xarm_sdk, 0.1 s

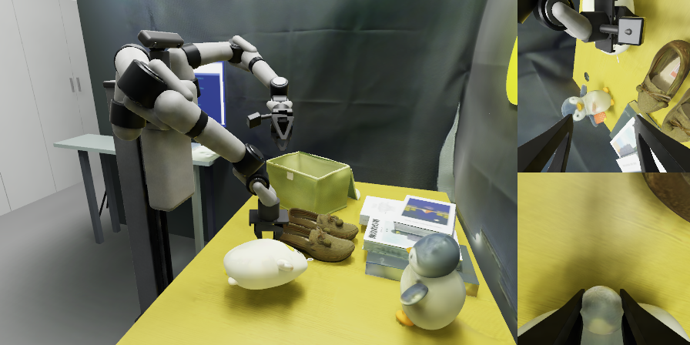R 434 -160 82, -2 4 -100, 94 35 -1, 28. L 415 37 315, 28 -74 -60, -21 57 -80, 52. Base. Camera 669 -885 567, -32 88 -34, 94 34 0
right.set_servo_cartesian([434.3, -160.1, 81.5, -179.6, -2.9, 110.6])
right.set_gripper_position(268)
left.set_servo_cartesian([414.9, 37.1, 314.9, -127.2, 0.3, -159.4])
left.set_gripper_position(487)
base.move(0.0, 0.0, 0.0)

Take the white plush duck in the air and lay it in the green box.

right.set_servo_cartesian([436.7, -130.7, 123.0, -179.7, -11.4, 110.6])
right.set_gripper_position(0)
left.set_servo_cartesian([414.9, 37.0, 315.0, -127.2, 0.3, -159.4])
left.set_gripper_position(493)
